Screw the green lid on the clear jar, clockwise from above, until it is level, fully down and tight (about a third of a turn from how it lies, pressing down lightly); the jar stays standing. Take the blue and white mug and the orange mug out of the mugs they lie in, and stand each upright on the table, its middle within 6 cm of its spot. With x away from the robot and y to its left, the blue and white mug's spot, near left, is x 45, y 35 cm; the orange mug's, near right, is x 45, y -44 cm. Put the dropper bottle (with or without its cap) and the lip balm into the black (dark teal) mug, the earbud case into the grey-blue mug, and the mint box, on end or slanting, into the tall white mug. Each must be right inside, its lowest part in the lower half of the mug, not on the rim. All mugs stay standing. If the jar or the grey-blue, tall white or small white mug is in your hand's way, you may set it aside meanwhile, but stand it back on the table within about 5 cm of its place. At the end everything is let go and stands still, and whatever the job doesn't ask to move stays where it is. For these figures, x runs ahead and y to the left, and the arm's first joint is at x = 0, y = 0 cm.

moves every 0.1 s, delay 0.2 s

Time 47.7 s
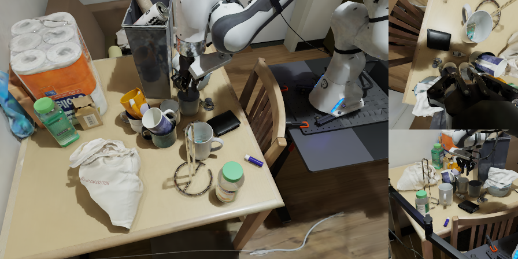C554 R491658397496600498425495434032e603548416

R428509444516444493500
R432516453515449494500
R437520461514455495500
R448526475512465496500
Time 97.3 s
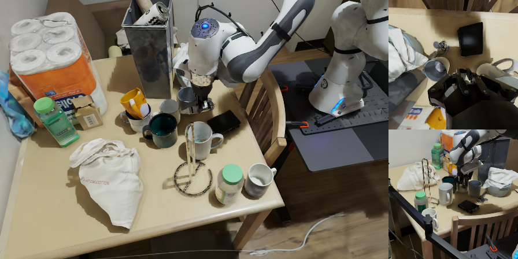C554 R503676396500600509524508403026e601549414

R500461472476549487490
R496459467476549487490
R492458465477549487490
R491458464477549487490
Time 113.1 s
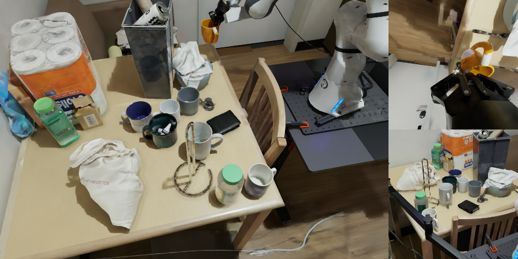C554 R524669516476589538410495456009e612543439

R481510518506499505491
R481498517505499505491
R480491516504499505491
R480488515504499504491
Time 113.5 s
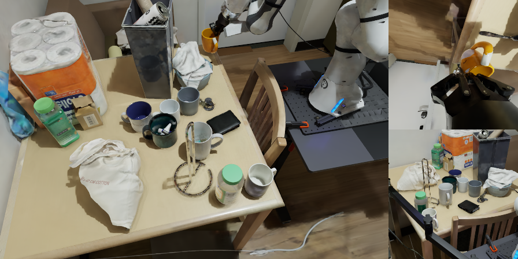C554 R524680517475587542410495457009e599549436

R480487515504498504491
R481487515503498504491
R485490513503499503491
R490495509
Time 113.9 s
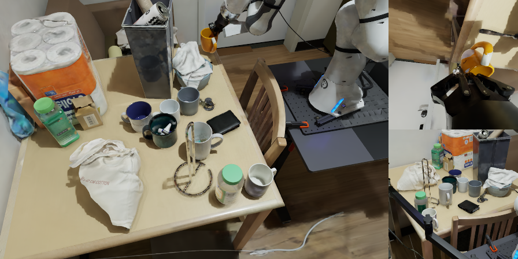C554 R522679518474586543410494457009e598550436

R495499504
R498501500
R500501499
hold
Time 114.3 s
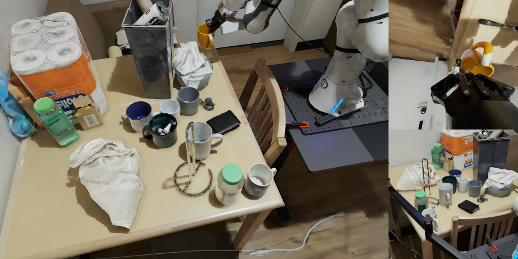C554 R519677521472585545410493456009e596550437

hold
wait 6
R500506498496501499491
R499513497492501498491
R499517498491502497491
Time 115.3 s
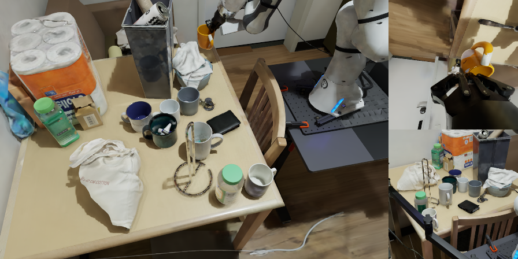C554 R519678521472585545410494456009e596551437

R499516500492502497491
R500513501495501497491
R501513498496500497491
R502511497498500497491
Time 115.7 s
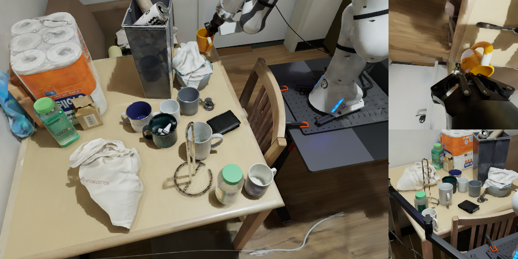C554 R518682521473588539410491458009e597551444

R503510497499500497491
R503508498499500497491
R503508498499500497491
R503508498499500497491
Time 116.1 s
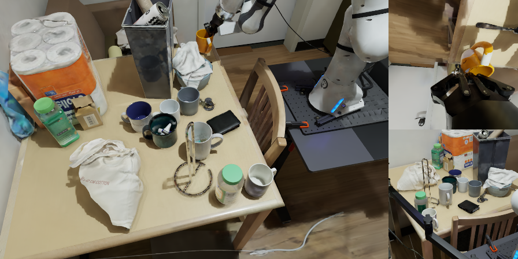C554 R518683521473589538410490459009e597552446

R503508498499500497491
R503507499499500497527
R502505499500500498527
R501503501500500499526
R502504500500500498516
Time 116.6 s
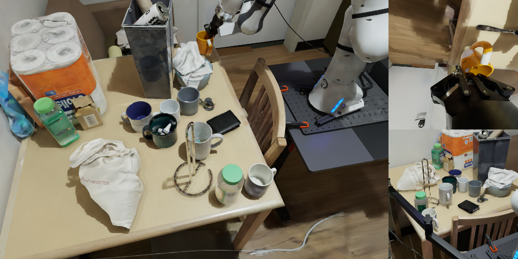C554 R518684520474589537409491459014e597552446

R502504500500500498507
R501504500
R500503499
R500502499
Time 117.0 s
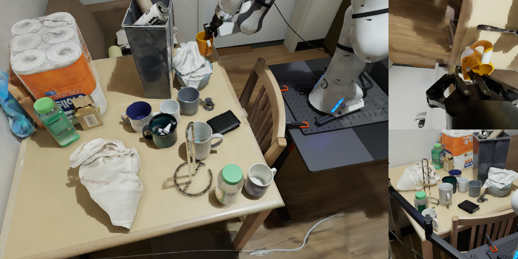C554 R518685520475590537409492459036e596552446

hold
hold
hold
hold
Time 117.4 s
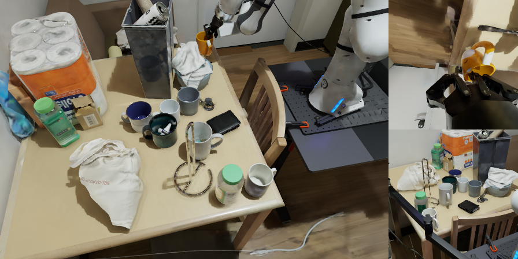C554 R519686520476590537409492458036e596552446

hold
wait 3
R502492499
R502485497
R504469494
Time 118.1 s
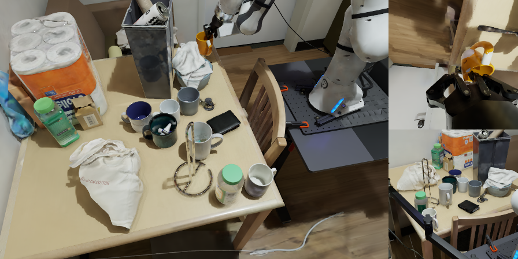C554 R518686520476590537409492458036e596552445

R506455490
R508449488
R510450487
R512456487
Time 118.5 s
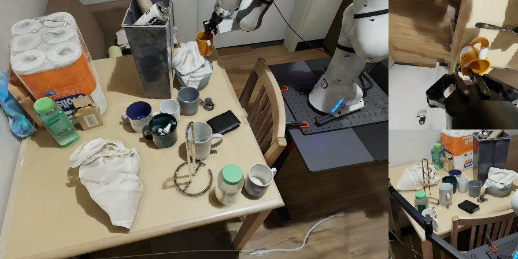C554 R518679520476589538409493459036e600550443

R513462487
R512470488499499501540
R511475489499500501540
R510484491499500501540
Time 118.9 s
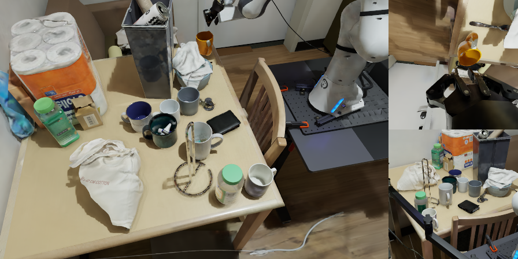C554 R518666519476589538409493459037e610545442

R508491492499500501539
R507495493499500500529
R507498494500499500520
R506498494500499500510
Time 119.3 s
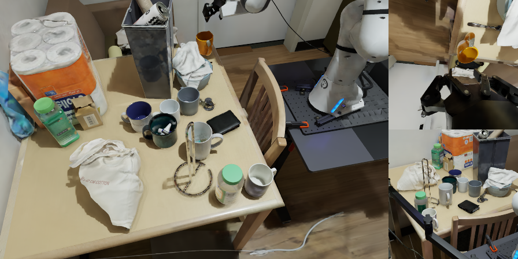C554 R519662518475590537409492459072e615543441

R506498495
R505497495
R504497497
R502497498
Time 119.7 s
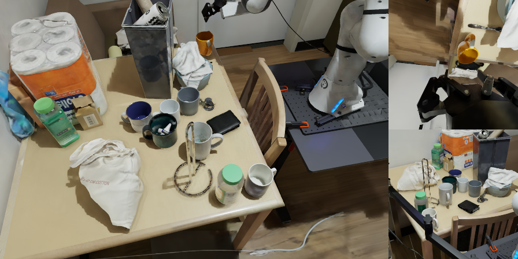C554 R520662517476590537409493458087e616542441

hold
hold
hold
R500502501
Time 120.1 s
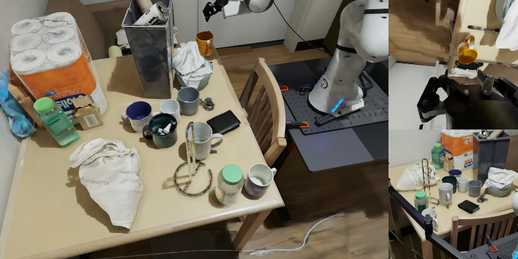C554 R521661516475590537410492458087e618542441

R499502501
hold
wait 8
R498499501
R498498501
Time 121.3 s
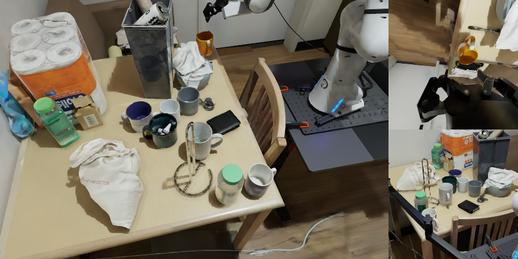C554 R521662516475590537410492458087e618542441

R498498501
R498499501
hold
hold
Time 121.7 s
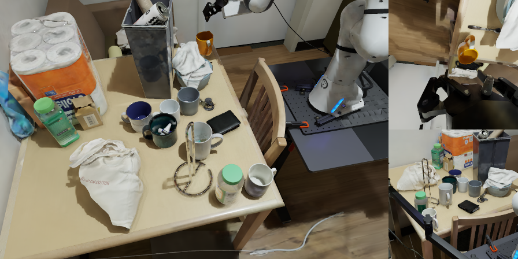C554 R521661516475590537410492458087e618542441

done
